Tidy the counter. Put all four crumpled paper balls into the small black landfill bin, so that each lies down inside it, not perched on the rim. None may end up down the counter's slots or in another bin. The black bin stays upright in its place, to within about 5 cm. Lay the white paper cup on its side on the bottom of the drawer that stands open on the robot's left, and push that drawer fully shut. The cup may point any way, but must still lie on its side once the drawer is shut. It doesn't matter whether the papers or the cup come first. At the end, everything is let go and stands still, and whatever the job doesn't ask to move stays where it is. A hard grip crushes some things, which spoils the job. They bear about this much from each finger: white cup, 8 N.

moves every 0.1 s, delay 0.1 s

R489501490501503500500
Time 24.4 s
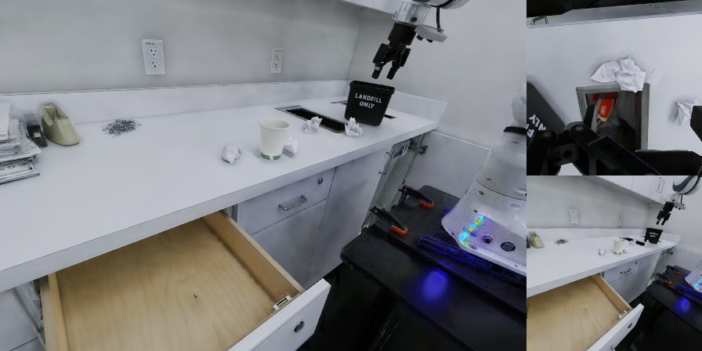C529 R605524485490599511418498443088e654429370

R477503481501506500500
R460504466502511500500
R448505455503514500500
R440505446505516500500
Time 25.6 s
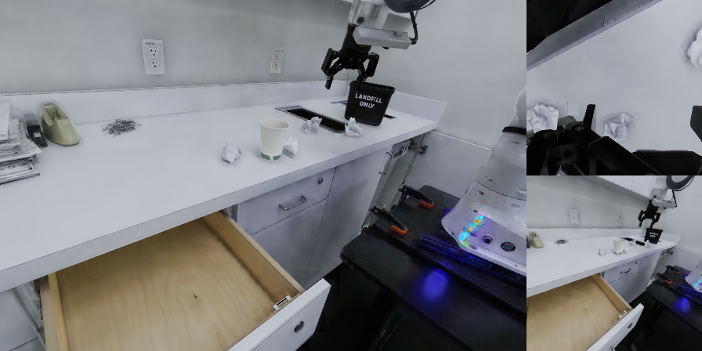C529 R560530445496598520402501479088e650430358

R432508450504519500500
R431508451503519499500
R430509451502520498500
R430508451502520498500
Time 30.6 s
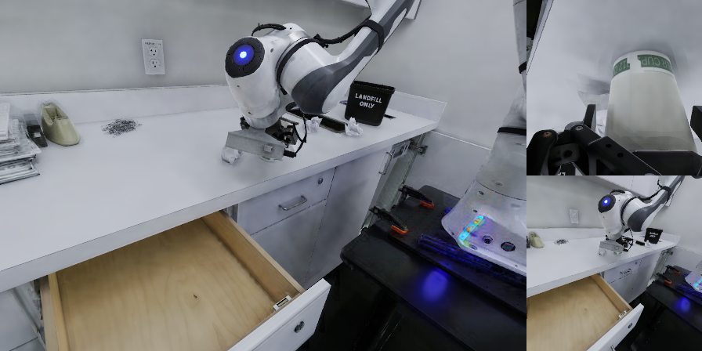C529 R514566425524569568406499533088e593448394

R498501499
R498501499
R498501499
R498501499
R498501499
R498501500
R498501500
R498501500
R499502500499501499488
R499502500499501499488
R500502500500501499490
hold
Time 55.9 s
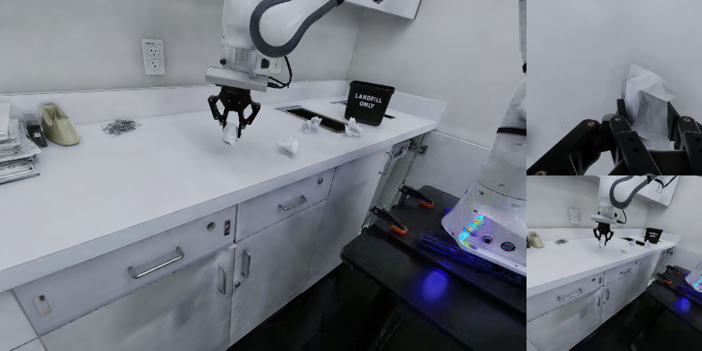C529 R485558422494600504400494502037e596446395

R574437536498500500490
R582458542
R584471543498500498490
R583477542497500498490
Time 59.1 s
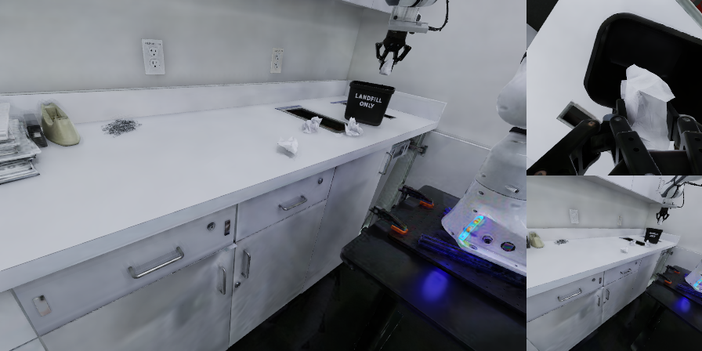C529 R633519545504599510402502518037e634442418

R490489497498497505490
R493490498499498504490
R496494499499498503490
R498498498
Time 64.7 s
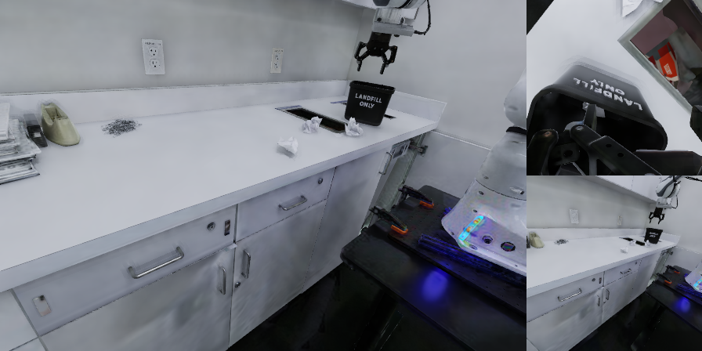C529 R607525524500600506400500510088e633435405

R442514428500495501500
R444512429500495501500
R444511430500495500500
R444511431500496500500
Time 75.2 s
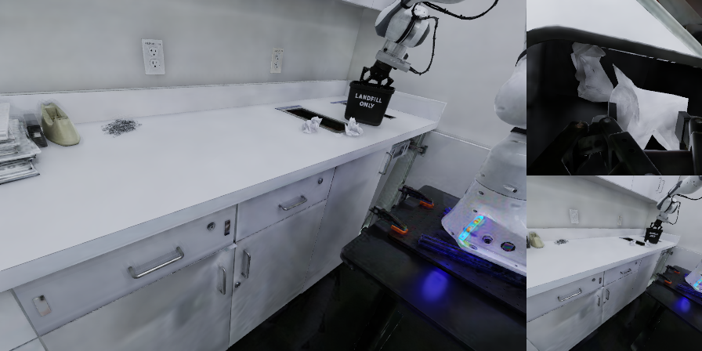C529 R621549548476596514407473524052e633447426

R490527503503497507490
R490522504503497506490
R492508505503498506523
R492495505504498505523
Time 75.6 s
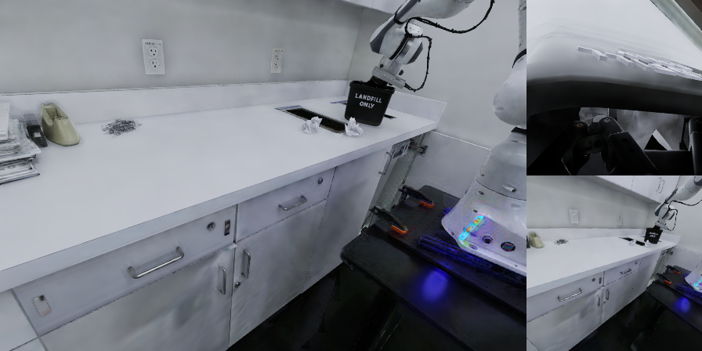C529 R620563548474596514407472523052e632451430

R494488504503498505523
R495488503503497505517
R494486504503497505508
R494485504503498505500
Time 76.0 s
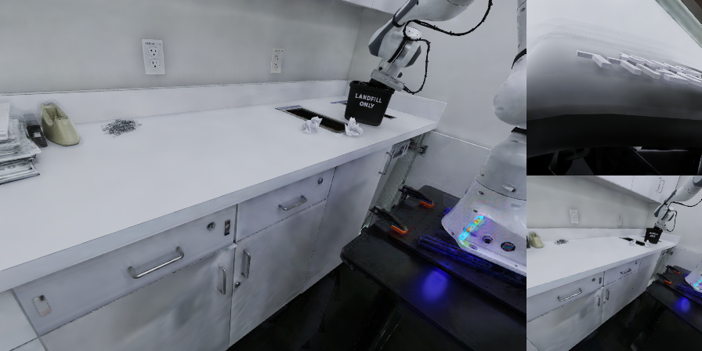C529 R620565548474595515407471523075e632452431

R494485504502498505500
R495486502501499504500
R496489501
R497493498
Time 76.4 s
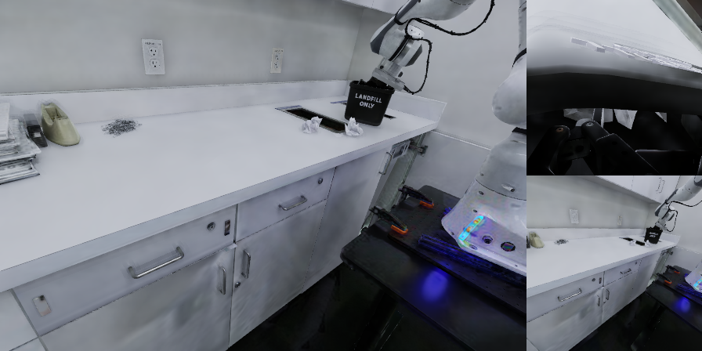C529 R619562550471594517408467521075e633451430

R498497497
R499500497
R500502498
R501502499
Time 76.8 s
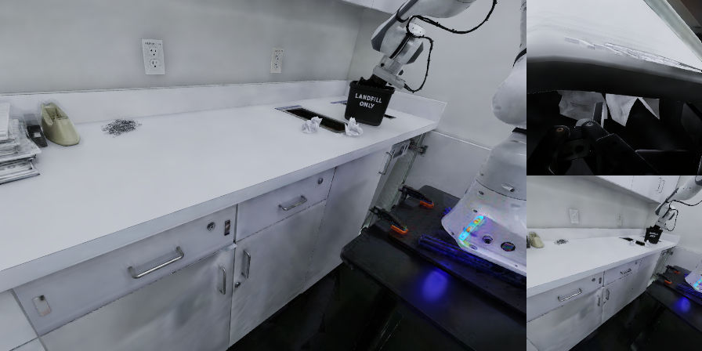C529 R618560549469594517408466521075e634451430

hold
hold
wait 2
R500485501
R500470501
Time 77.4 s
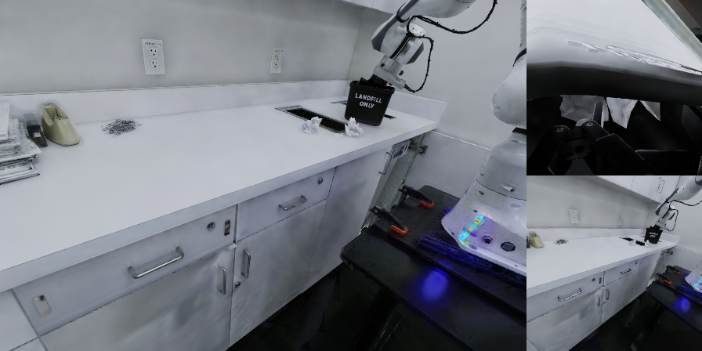C529 R618560549469594516408466521075e634450429

R501444500
R503424498
R504410496498502486513
R505406493495504474513
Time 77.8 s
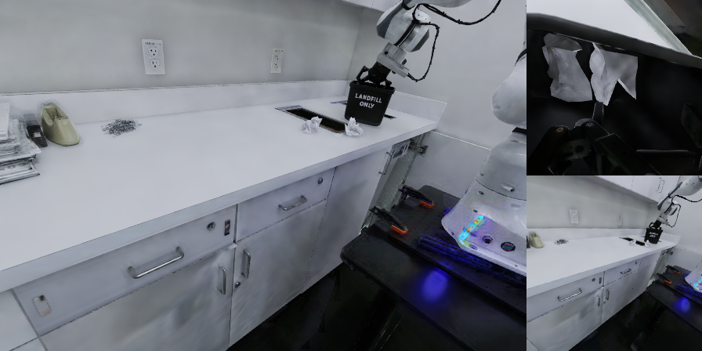C529 R618546550468593516408465519076e634447426

R482431477494503471511
R459458464495501474500
R445494453496499482500
R441517447497498488500
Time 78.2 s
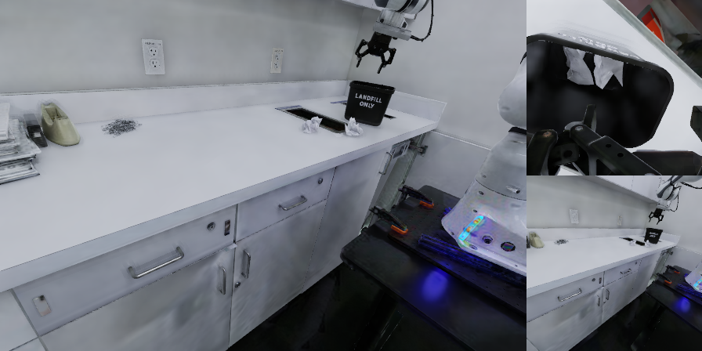C529 R610523543490599511403488519088e631442417

R444529441497497492500
R445531439498496495500
R443528439499496496500
R442526438500495497500
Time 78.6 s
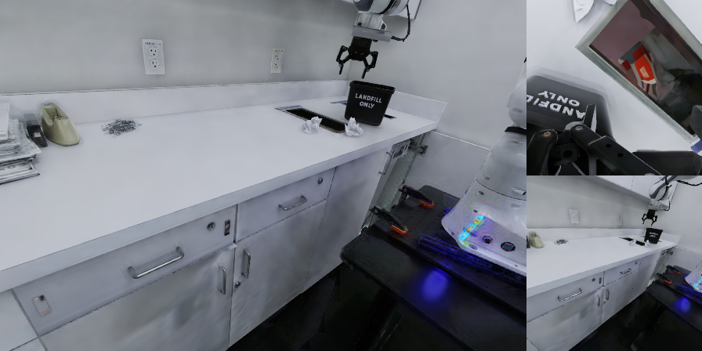C529 R590531527496600504401496515088e626439411

R441525438501495497500
R440525439501495498500
R443525442501496498500
R446524446502496498500
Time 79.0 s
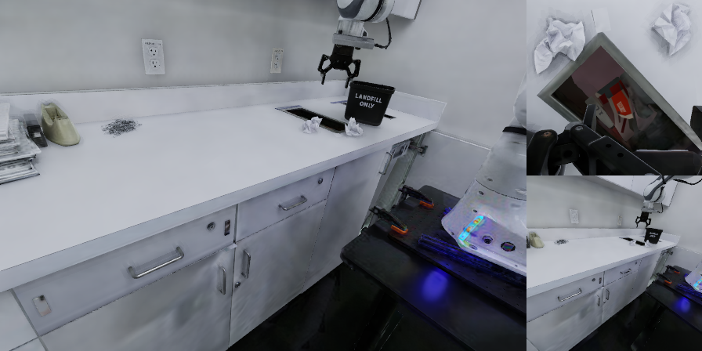C529 R570539508497600500400497508088e624437406

R458519458502497498500
R468515467503497498500
R484508482504499498500
R495504493504500498500
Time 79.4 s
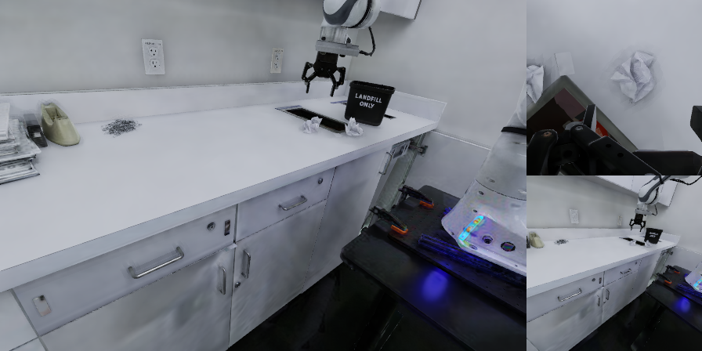C529 R555545494498600497400498503088e621437403

R502501500504501498500
R503500502504501499500
R503500502504501499500
R503500502504501499500
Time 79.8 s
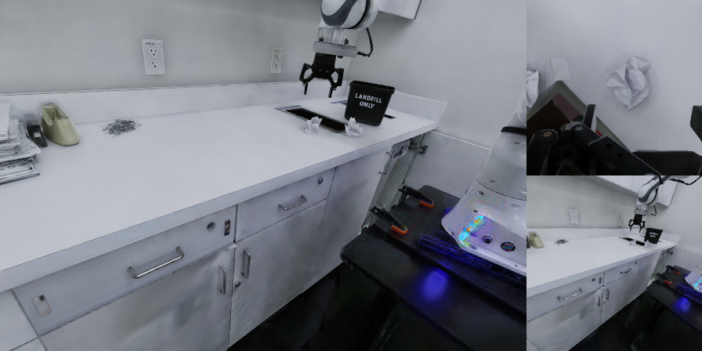C529 R554546492498600497400498503088e620437402

R503500500504501499500
R502500499
R501500498
R500500498
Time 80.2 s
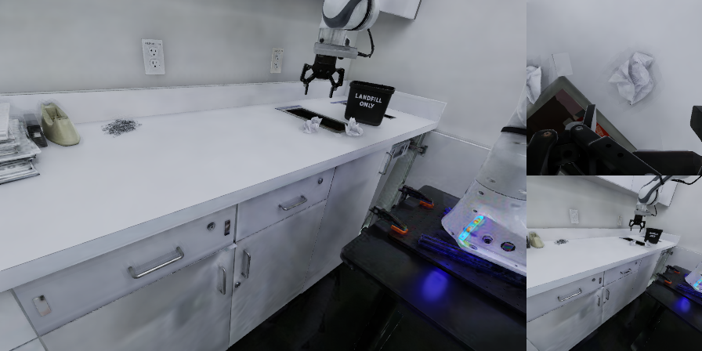C529 R555546493499600501400499503088e621436402

hold
hold
hold
hold
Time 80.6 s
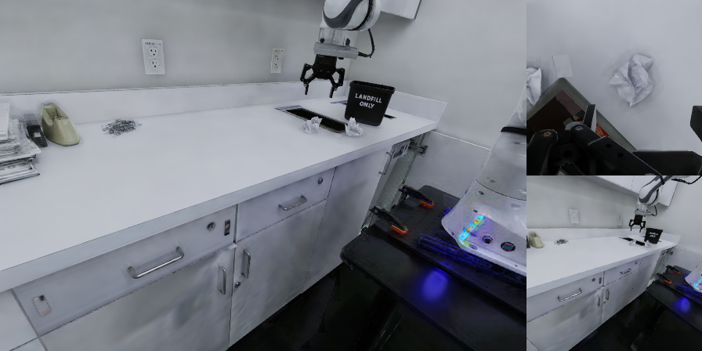C529 R555546492499600501400499503088e621436401

hold
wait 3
R499507501499509500500
R498514502499518500500
R497525502499532500500
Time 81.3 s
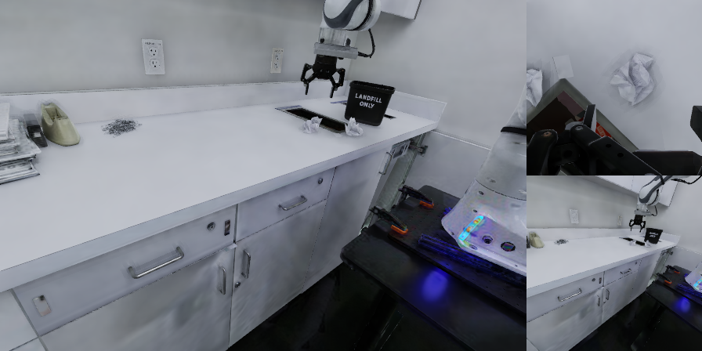C529 R555546493499600501400499508088e621436401

R495536504499543500500
R494544504498544500500
R494548504498542500500
R494552504498529500500
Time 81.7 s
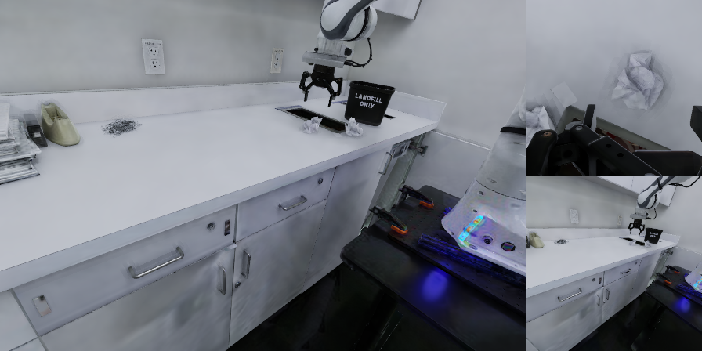C529 R556554493500600502411500546088e618438403

R494555503498517501500
R494552502498508502500
R494548501498505502500
R495532501498503502500
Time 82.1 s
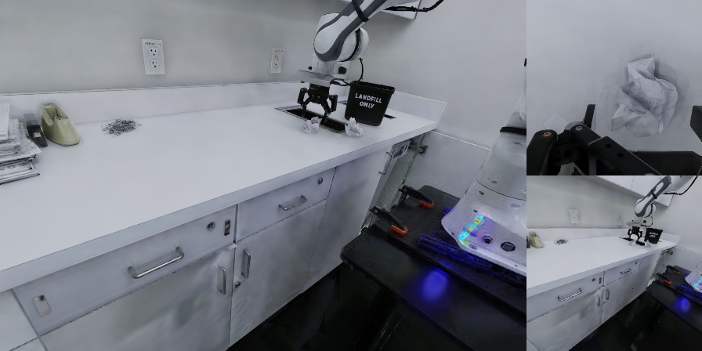C529 R555569493502600502420500560088e612442408

R494518501498503502500
R494508501498502502460
R494503501499502502460
R494502501499502502460
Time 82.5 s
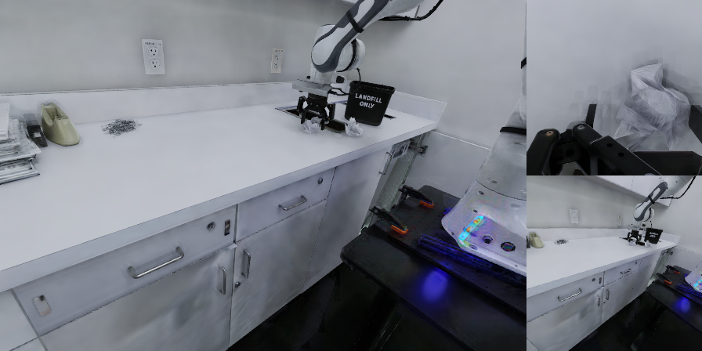C529 R556575494502600501421501561081e610445410

R494502500498502502460
R495502500498502502460
R496502501499501501460
R498503500499500500460
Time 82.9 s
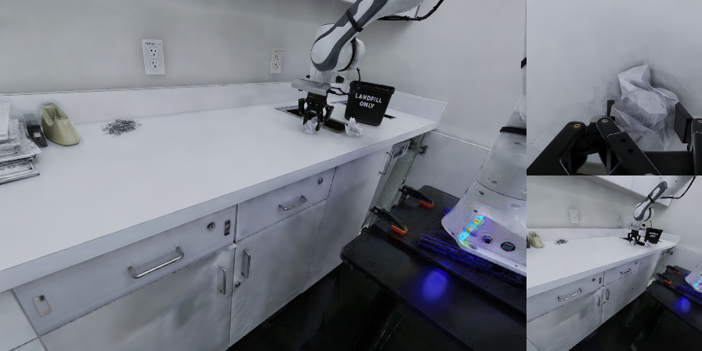C529 R554575494500600501422500563055e610445410

R499503501499499500460
R499502500499499500460
R499502500
R500502499
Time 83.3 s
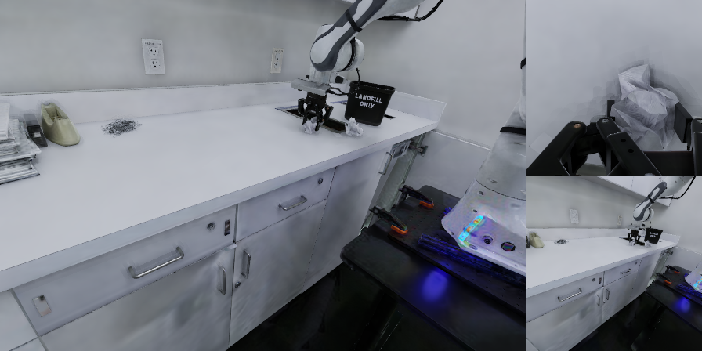C529 R554575494500600501422499563055e610445411

R501502499
R501502499
R501502499
R501502499
